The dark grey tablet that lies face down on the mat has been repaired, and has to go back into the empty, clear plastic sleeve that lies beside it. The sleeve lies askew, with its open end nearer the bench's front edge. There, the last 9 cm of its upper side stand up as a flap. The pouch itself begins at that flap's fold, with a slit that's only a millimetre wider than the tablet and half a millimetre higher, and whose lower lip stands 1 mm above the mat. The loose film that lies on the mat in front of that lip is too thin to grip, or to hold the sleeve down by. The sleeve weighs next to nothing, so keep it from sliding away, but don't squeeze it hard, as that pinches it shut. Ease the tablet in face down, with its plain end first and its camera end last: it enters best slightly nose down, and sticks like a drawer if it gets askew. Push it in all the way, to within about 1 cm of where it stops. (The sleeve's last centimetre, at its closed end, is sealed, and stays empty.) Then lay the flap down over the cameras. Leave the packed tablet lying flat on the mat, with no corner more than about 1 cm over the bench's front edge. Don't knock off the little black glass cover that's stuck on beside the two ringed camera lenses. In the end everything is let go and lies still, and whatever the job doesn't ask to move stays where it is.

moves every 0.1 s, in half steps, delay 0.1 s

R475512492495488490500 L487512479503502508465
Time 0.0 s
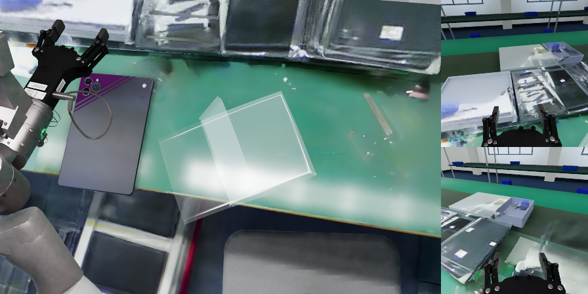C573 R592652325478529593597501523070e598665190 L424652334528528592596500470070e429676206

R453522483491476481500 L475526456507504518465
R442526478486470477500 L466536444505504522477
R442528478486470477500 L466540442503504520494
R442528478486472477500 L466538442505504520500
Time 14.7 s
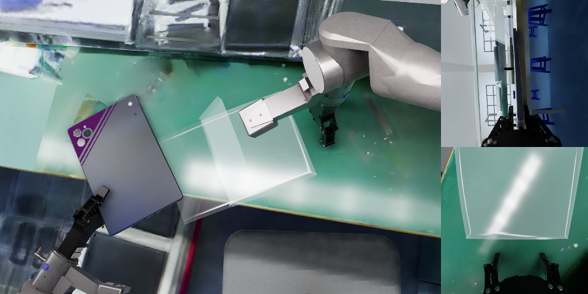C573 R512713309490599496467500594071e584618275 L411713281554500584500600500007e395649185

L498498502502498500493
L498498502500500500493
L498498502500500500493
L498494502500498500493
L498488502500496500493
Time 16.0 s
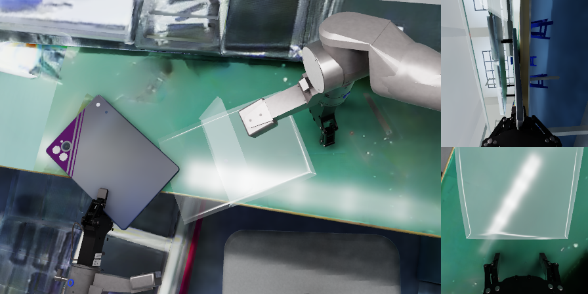C573 R512713309490599496467500594071e584618275 L409712281512501599499600499007e413650167

L498488502504464498493
L498490500502464500493
L498492500502464500493
L500492502504464498493
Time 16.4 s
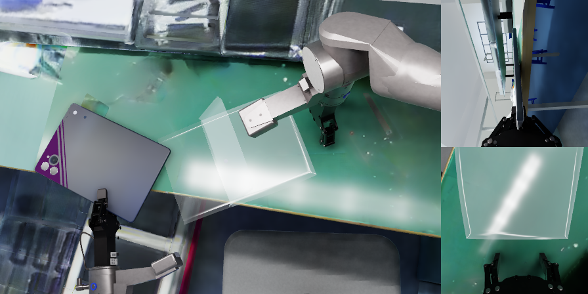C573 R512713309490599496467500594071e584618275 L408712281485502599499600498007e426653163

L500496504504464500493
L500498504504464500493
L500500504504480500493
L500502504502494500493e484506507
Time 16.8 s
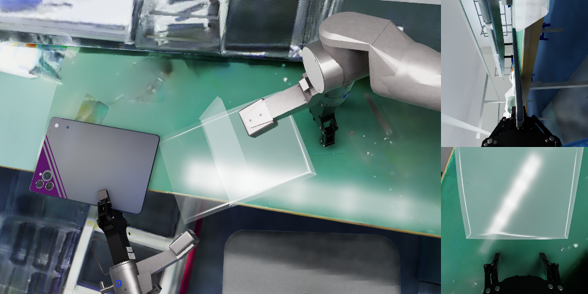C573 R512713309490599496467500594071e584618275 L408713281463500593500600500007e436657163

L498500502500498500523e472500504
L504500504500502500523
L504500502500502500518
hold
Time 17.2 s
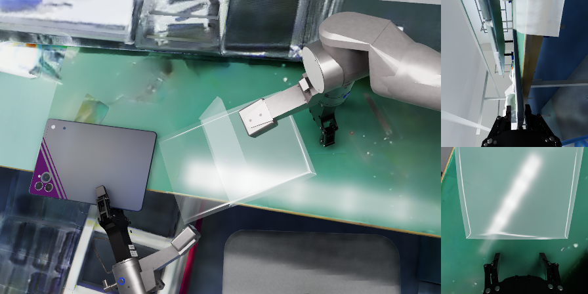C573 R512713309490599496467500594071e584618275 L408713281463500593500600500028e434657163

hold
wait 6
L484500503500516500500
L470500508500532500500
L454498507500538504500
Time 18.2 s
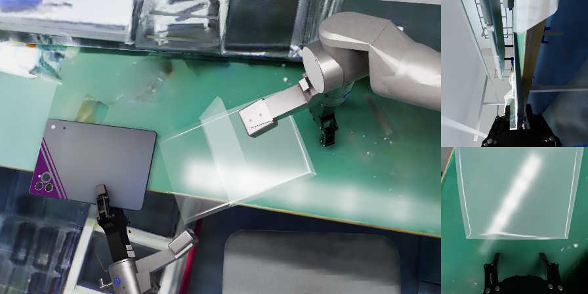C573 R512713309490599496467500594071e584618275 L406713282475500597501600500029e428655164

L454500507500538504500
L452502507498536502500
L454500509500538502500
L455498511500538504500
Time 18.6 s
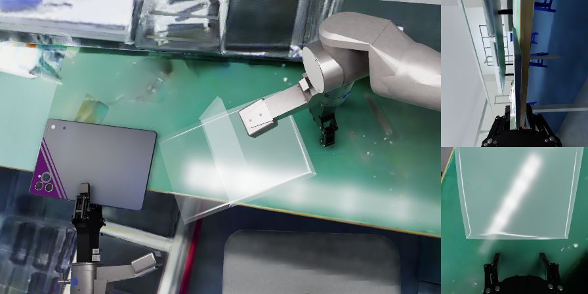C573 R512713309490599496467500594071e584618275 L398713283503499600501600501029e411652171

L453500513500536504500
L455500513500538502500
L457502513500538502500
L469502510500520502470
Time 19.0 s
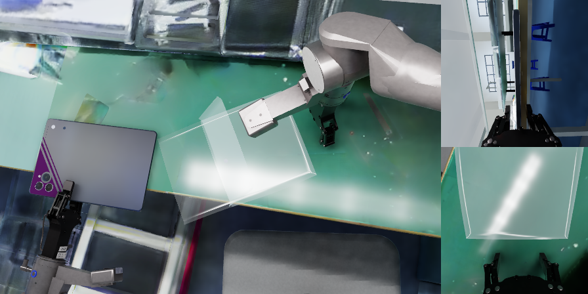C573 R512713309490599496467500594071e584618275 L391713285532499595500600501029e399651181

L485500509500504502470
L500500502500500500483
L502500500500500500493
L502500502500500500493
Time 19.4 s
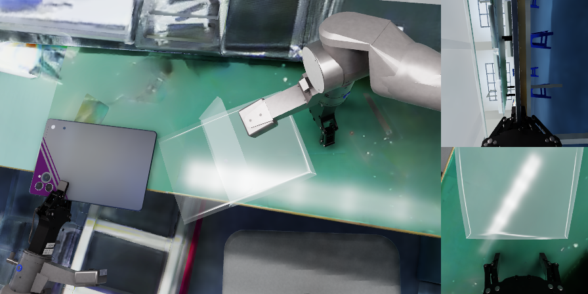C573 R512713309490599496467500594071e584618275 L389713286533500594500600501007e396650184

L500500502500500500493
L517484487500496500493
L532470474500490502493
L546470461500480502493
L545476459502470504493
L551480455502468504493
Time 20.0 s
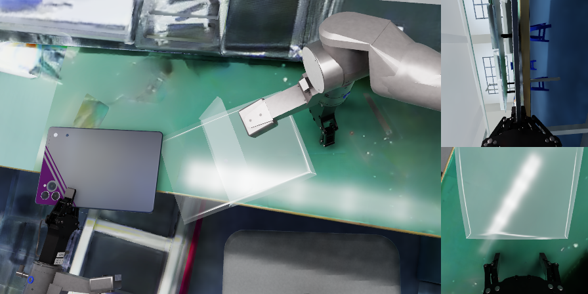C573 R512713309490599496467500594071e584618275 L396710279520503598496600498007e402645173

L553482452504468502493
L540482463504476500493e563492446
L542484465502476502493
L546482461502468506493
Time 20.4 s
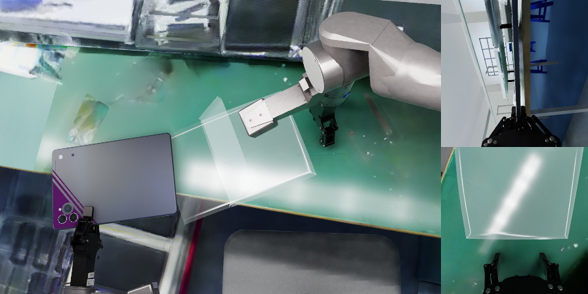C573 R512713309490599496467500594071e584618275 L405708271500503600493600497007e414643160

L536486474502478502493
L537488480502484500493
L537486482504484504493
L537490484502488502493
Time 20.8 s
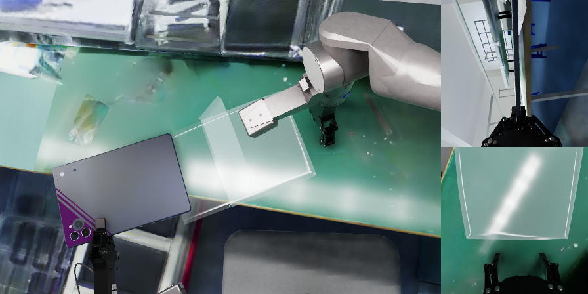C573 R512713309490599496467500594071e584618275 L413708265486503599491600496007e425642154

L530488498502494502493
L528490506
L529492508504500502493
L521490509
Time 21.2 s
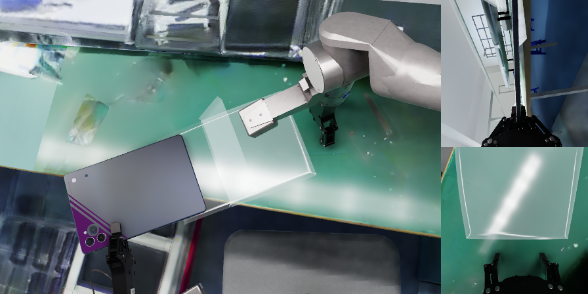C573 R512713309490599496467500594071e584618275 L419707265483503599490599495007e430642153

L517490509
L514490507502500502493e490500503
L514490507e488500503
L516492507
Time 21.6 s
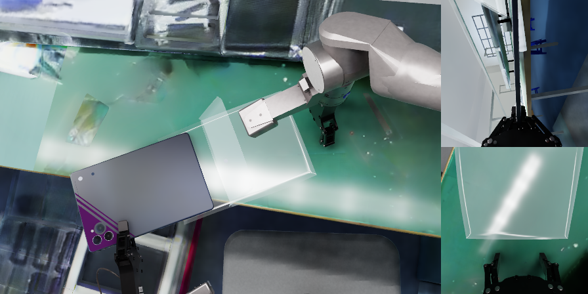C573 R512713309490599496467500594071e584618275 L422707265483503599489599495007e430642153

L514492507
L509492507502498502493
L504490506
L502490504e492500503
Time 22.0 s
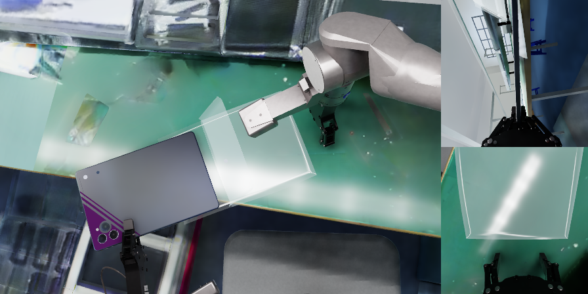C573 R512713309490599496467500594071e584618275 L424707266483503598488599495007e430642153

L500492504e490500503
L500492504
L500492504
L500492502
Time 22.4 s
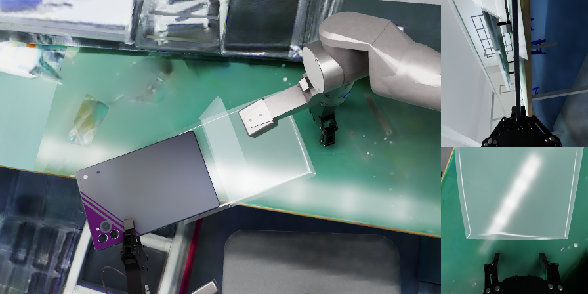C573 R512713309490599496467500594071e584618275 L424707266482503598488599495007e429642153

L500494502
hold
hold
hold
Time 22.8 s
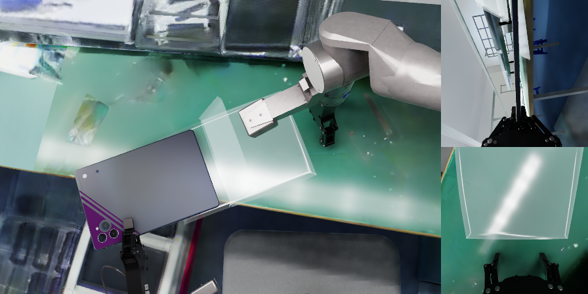C573 R512713309490599496467500594071e584618275 L424706266482502598488599496007e429643153

hold
L504502504500502500493
L508504505
L511506507500504500493
L510510505
L510512505
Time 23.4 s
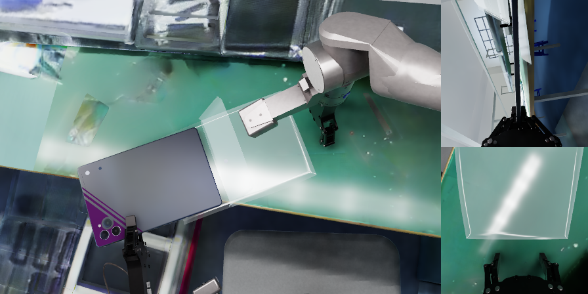C573 R512713309490599496467500594071e584618275 L426707268484501599488599497007e429644154

L512512503
L508510501
L508508501
L510508501
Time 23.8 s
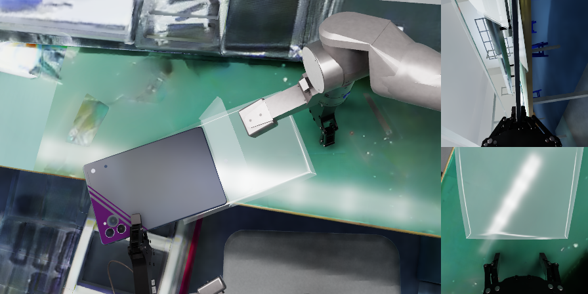C573 R512713309490599496467500594071e584618275 L428708268485501599488599497007e429645155

L512508503
L510506501e492504505
L508504501e490502503
L508502501
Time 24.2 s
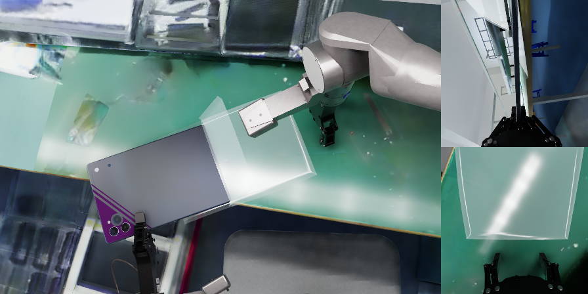C573 R512713309490599496467500594071e584618275 L430708269484501599488599497007e429646155

L508502501
L508500501
L508500501
L508500501
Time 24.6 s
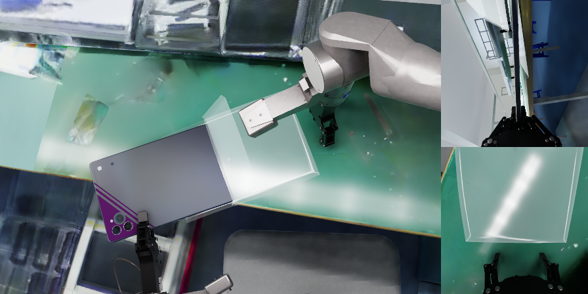C573 R512713309490599496467500594071e584618275 L431707269485501599488599497007e429646155

L508500501
L508498501
L508498501
L508498501
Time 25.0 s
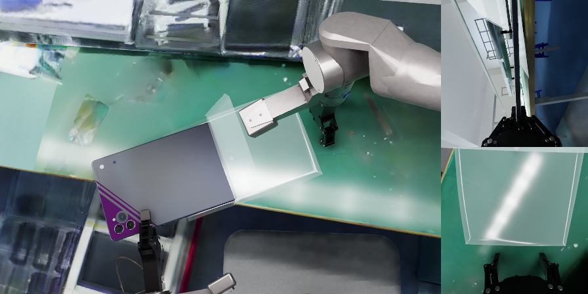C573 R512713309490599496467500594071e584618275 L432707270485501599488599497007e429646155

L508500499
L508500499e490498503
L508500499e490498503
L508498503
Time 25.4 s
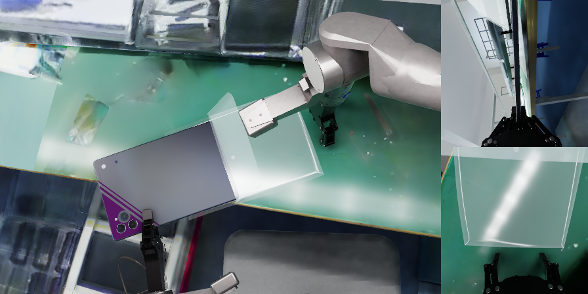C573 R512713309490599496467500594071e584618275 L434706270484502599488599497007e429645155

L508498503
L508498501
L508504501500500496493
L506512502502500494493
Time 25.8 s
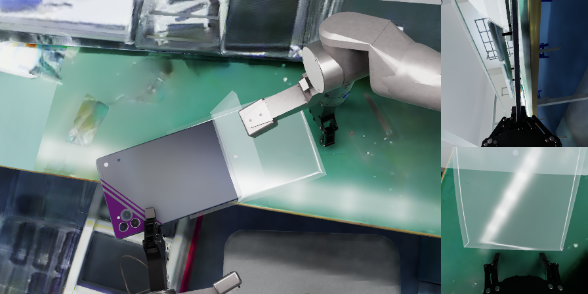C573 R512713309490599496467500594071e584618275 L435706271484502599489599497007e429646155

L506512502502500494493
L506514502502500494493
L506514502501500492493
L506512502502500494493
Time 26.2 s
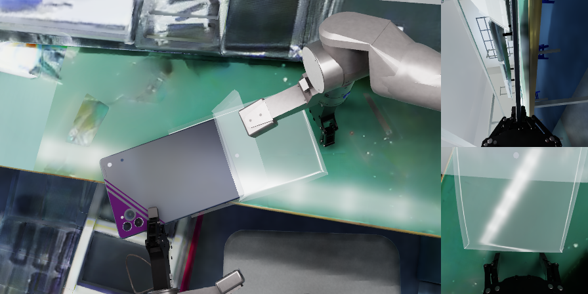C573 R512713309490599496467500594071e584618275 L436708271484501599494600498007e430648156

L504506500
L502504500e492502503
L502504498e490500503
hold
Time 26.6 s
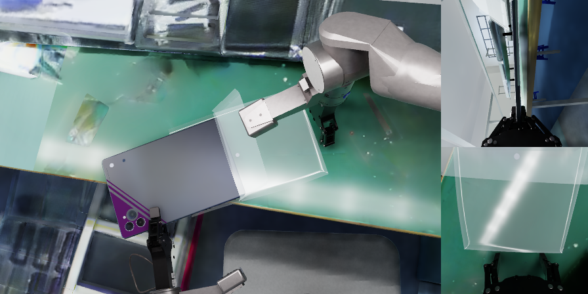C573 R512713309490599496467500594071e584618275 L436708271484500599495600499007e430649157

hold
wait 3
R496498498500504500500 L498504504500504498493
R490498497500506500500 L495508508500506496493
R484498495500506502500 L493510509500506496493
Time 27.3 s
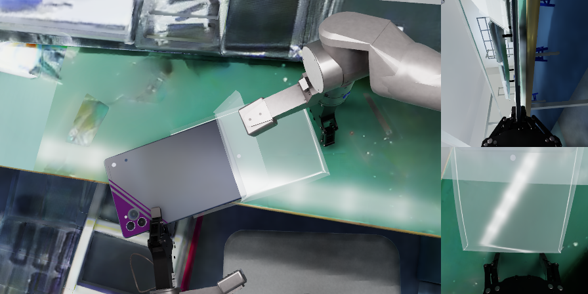C573 R512713309491600497470500595071e584618275 L436710272487501599496600499007e428649158

R484500495 L492508507500504496493
R488500495 L496504504
R488500495
R486502495
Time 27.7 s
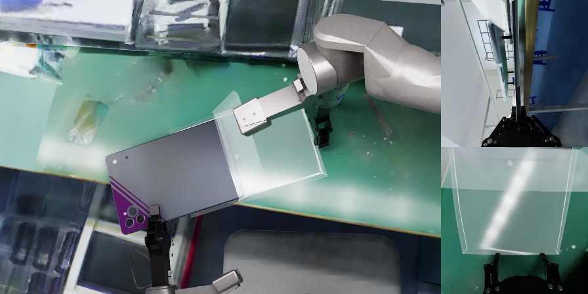C573 R509713308490599497471500596071e583619275 L435710273488501599498600499007e427649159

R484502493
R486502495
R486500495
R484500495
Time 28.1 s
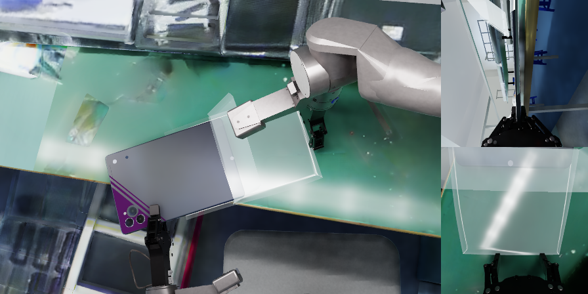C573 R507713307490599497471500596071e581619275 L435710273488501599498600499007e427649159

R484500495
R486502497
R486502497
R484502495
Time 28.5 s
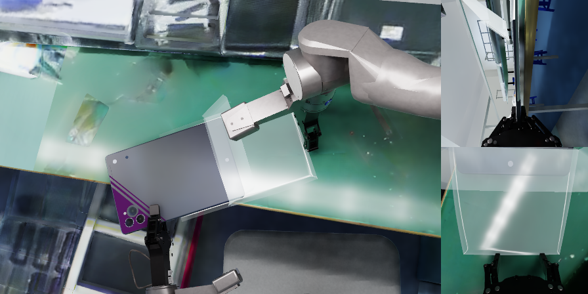C573 R505713307490599497471500596071e579619276 L435711273488501599498600499007e427649159

R484502493
R482500493
R484500493
R490500497
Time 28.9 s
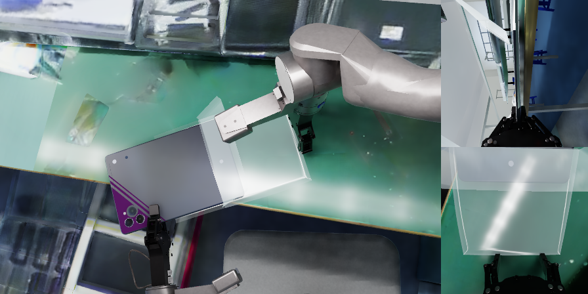C573 R502713306490599497471500596071e578620276 L435711273488501599498600499007e427649159

R496502498
R496502498
R496502498
R496500498
R496500498
R496500498
hold
hold
R500500500
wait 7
R491500491500504500500 L500500500500502500493
R483500481500506500500 L502500500502504500493
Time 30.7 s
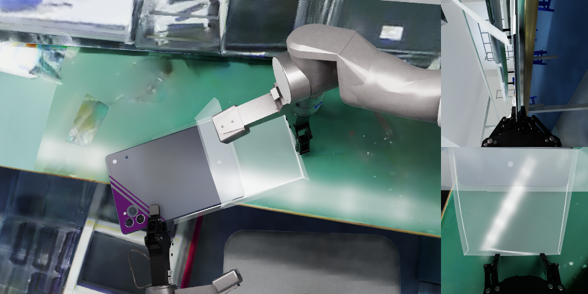C573 R501713306490599497473500596071e577621276 L435711273489501599498600499007e426649159

R476500470500508502500 L504500500502508500493
R478500463498510504500 L504500502500512500493
R481500461498512504500 L504498502500514502493
R486502463498514502500 L504500502500516502493
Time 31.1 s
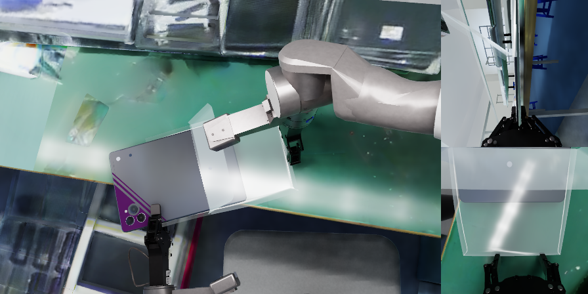C573 R497713300488599498480499598071e577624275 L437711273496500600498600500007e423649160

R487502461498514502500 L504500502500516500493
R487500461498514504500 L502502502500516500493
R487500461498516504500 L504502502500516500493
R490502463498518502500 L504500504500518502493
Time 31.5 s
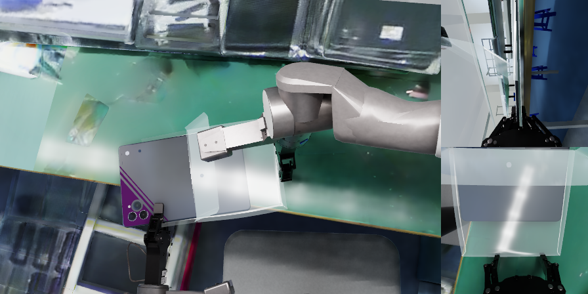C573 R494713293486599499491499600071e579629273 L438711273508501600499600499007e417648162

R489502461498518502500 L508500505500520502493
R488502463498518504500 L508500505500518500493
R499500480502510500500 L502500504500510500493
R503500490504508498500e497474510 L504500504500510500493
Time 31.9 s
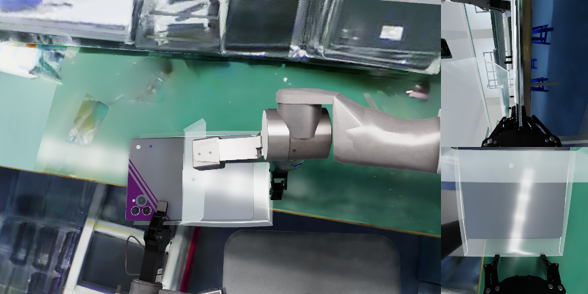C573 R492713286484599500503500600071e579631273 L440711274519501598498600500007e412647165

R499500486502510500500 L506502504500514500493
R497500484500510500500 L506502504502512500493
R499500488500508500500e498488504 L502500502502508500493
R501502490500506500500 L504500504500508500493
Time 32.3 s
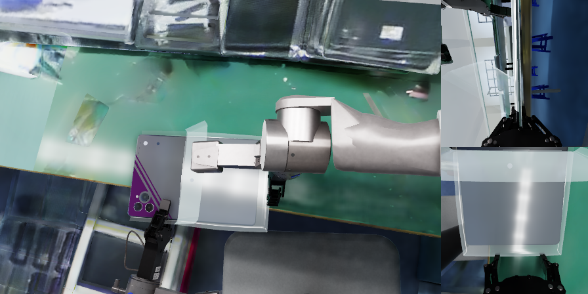C573 R491713283483599501511501599071e579629273 L442711275527500596499600500007e409647167

R501500490502508500500 L504500504500510500493
R499500486500510500500 L506502504500510500493
R497500484500510500500e498502500 L506502504500510500493
R499500492 L502500502500506500493
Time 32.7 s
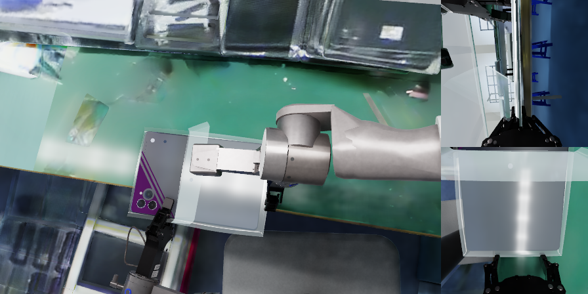C573 R491713281483598504519500598071e579629273 L444711276534500594499600500007e407647169

R500500496 L500500502
Re498490504
Re498490504
hold
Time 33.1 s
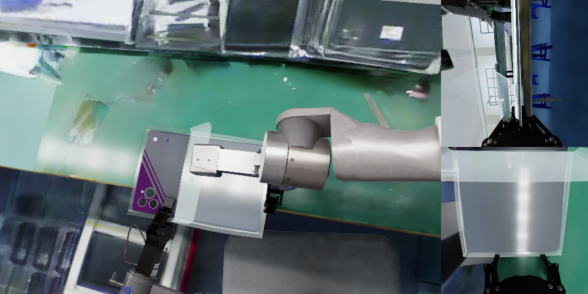C573 R491713281483599504519500598071e579629273 L444711276535500594499600500007e406648169

hold
hold
R502496498 L498504500
R504492498 L500508500
R508490499e503462510 L500510500
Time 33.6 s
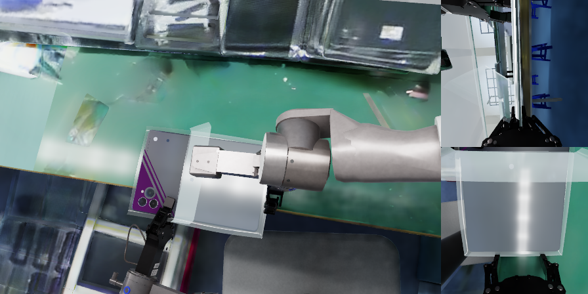C573 R491712280483598503518500598071e579627274 L444712276535500594499600500007e406648169

R510490503e503452514 L500510498500500498493
R513494511 L500506498500500498521
R507498508 L498504500500500500521
R504500504 L498504500498500500516
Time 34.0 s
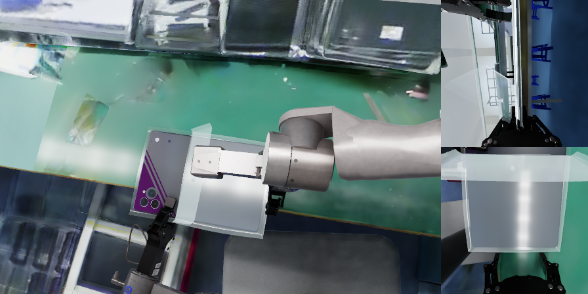C573 R492711280483598503518500598071e579622275 L444712276535499594500600502024e407649170

R504500504 L498508498
R504500504 L498508496
R504502504 L496508496
R504502504 L496508496
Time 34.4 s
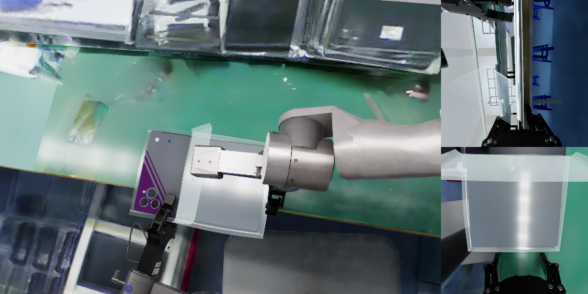C573 R492711280483598503518500598071e579622275 L444712276535499594500600501026e407649170

R502500504 L498506498
hold
hold
hold
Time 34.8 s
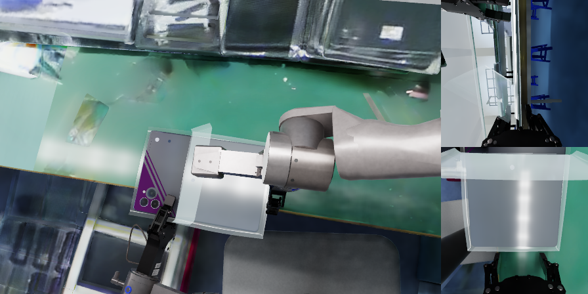C573 R492711280483598504518500598071e579622275 L444713276535500594500600500026e407648169

R480482505501500512470 L494498470500498500513
R460464509503500522470 L488498441500498500513
R455468511506500528481 L494500432498500496508
R456482509506500530500e518482499 L496500440496500494500
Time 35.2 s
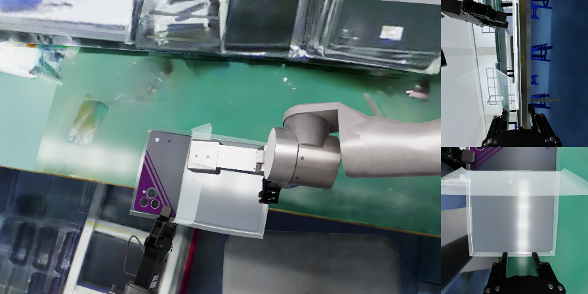C573 R484706282467594507519500598042e582621275 L442712266534500594501600500039e407645167

R452492509504500530500e512492499 L502498462493496480500
R447492512506500528500 L507500482488494467500
R439492512506500530500 L512498493488494463500
R437494510504500532500 L514496495490496465500
